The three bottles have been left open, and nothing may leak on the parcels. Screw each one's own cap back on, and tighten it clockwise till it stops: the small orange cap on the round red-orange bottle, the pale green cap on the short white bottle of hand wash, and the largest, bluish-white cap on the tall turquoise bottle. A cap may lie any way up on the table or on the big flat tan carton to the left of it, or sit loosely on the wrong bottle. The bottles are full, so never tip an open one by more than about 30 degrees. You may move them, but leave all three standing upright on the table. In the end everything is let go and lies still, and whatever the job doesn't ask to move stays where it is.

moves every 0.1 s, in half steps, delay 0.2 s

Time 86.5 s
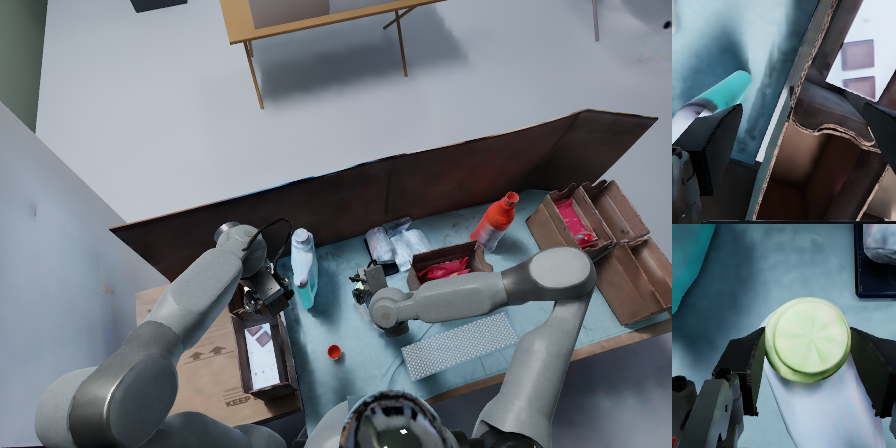C562 R515789348486587547596499530049e607682317 L456749324505600493420500440074e431622257

R505500505
R505500505
R505500505
R505500505
R505500505
R505500505
R505500505
R505500505
R505500505
R505500505
R505500505500502500527 L523528490500514500500
R505500503500502500527 L547558479502528501500
R507456498500502500524 L568586460502538501500e469534556
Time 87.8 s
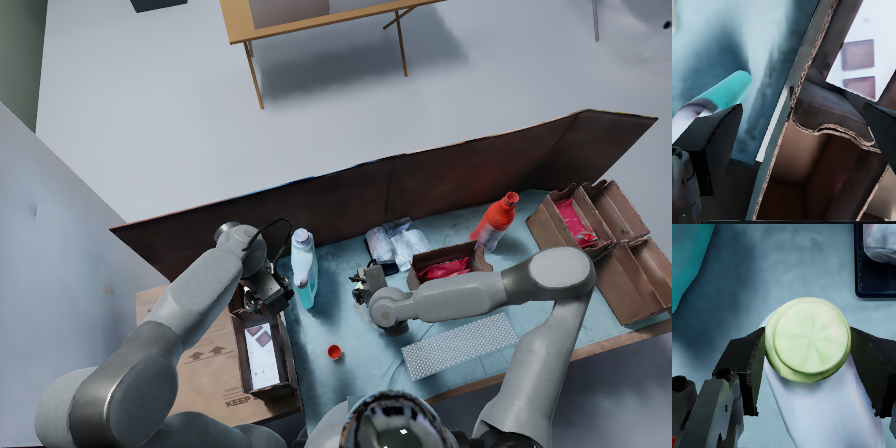C562 R515789348487588546595499530050e607682317 L456750324505600493419500442074e431623258

R506412491502502501508 L576596456501544502500e473542573
R513384489502496517500 L585600450500546500500
R528386480496492532500 L582600453502548501500
R553416481490492545500 L579600450502548501500
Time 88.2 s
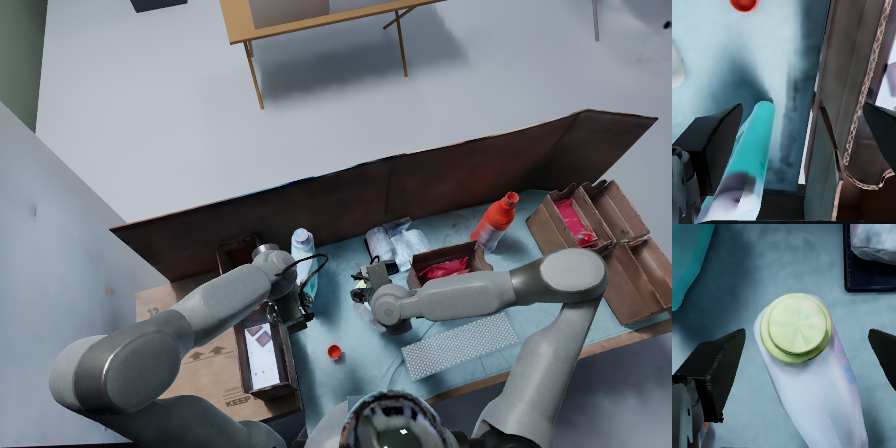C562 R517779346486588545596500529075e613678312 L469766319501600496406500466074e428629270

R556442482490488553500e667570320 L579600450502546501500e525568610
R571464475489496557500e642590297 L574598455500542500500e519584610
R573468467488504561500 L569594458500538500500
R575476458492512562500 L541582476500524500500
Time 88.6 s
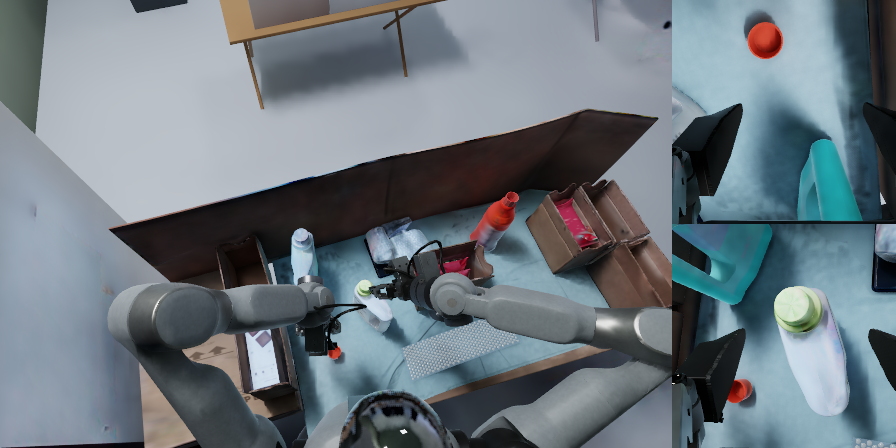C562 R527764341454581536587533536075e643684282 L485787311500600500400500499074e435639290

R578482454494518563500 L518574486498510499500e490588563
R574488445498522562500 L504542501e459572537
R574490447501526560500 L505514497
R572494444505528559500 L505498503
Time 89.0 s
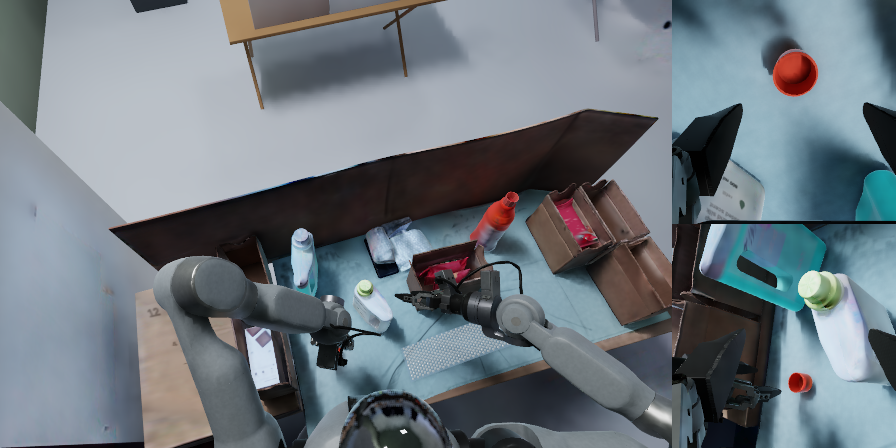C562 R540758332424554538565570529075e655700238 L492802307499600500401499515074e439653305

R576498447510528558500 Le475520502
R579506450513528559500 Le470524503
R580514455517528560500
R574524461519522555500
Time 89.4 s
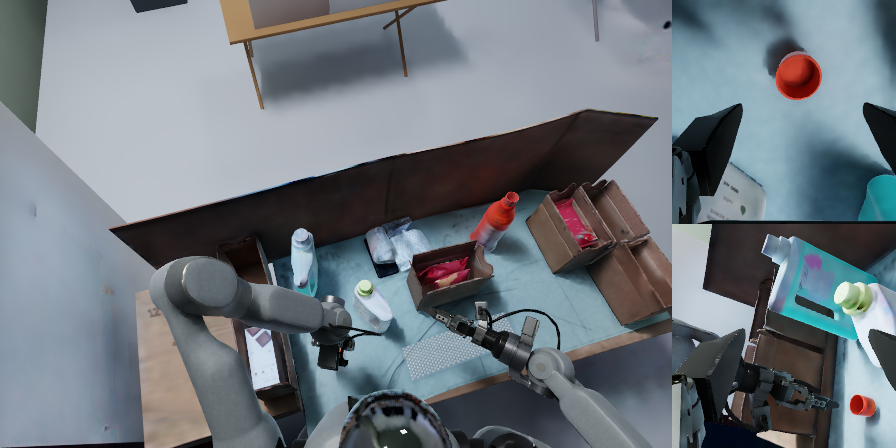C562 R554753321417513554532591527075e650705208 L492803307499600499401499514074e434658306

R566532470519518546500
R551526480516514535500 Le475522502
R537524485512510526500 Le470526503
R520510495509508513500
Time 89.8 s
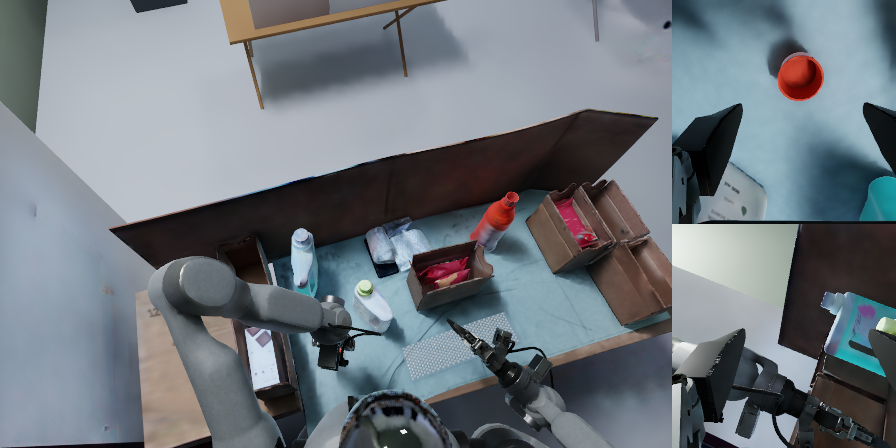C562 R568755314428474564501592538075e648711206 L492803307499600500401499514074e433659306

R508508502e490520489
hold
hold
hold
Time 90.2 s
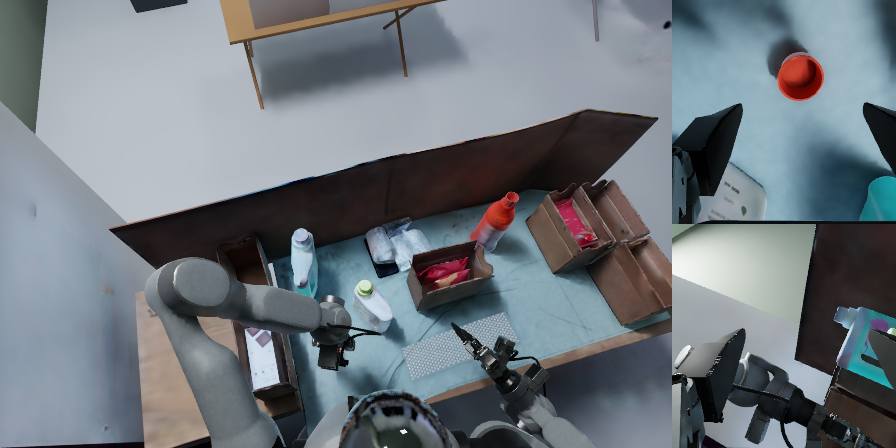C562 R571757312434465566494591542075e646719206 L493803307500600499401500514074e431662306

hold
hold
hold
hold
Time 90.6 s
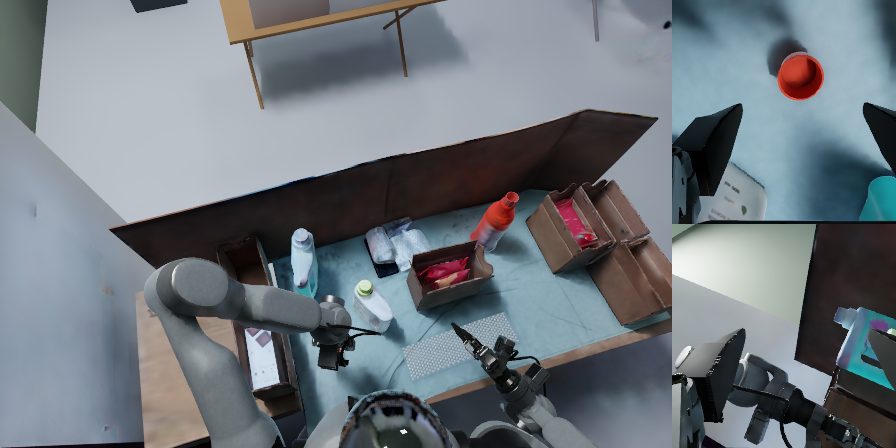C562 R571757312434465566495590542075e646719205 L492803307500600499401500514074e430663307

L498534499
L498568501
L495586497
L496586499e500586533
L498568499e490578522
L501548498
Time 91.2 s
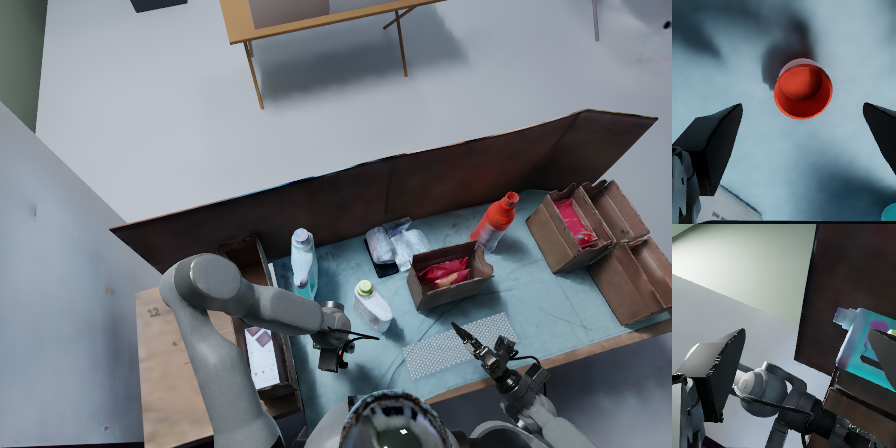C562 R571757312434465566495590543075e646719205 L492816307500600500401500515074e432672312

L501522502
L499508502
hold
hold
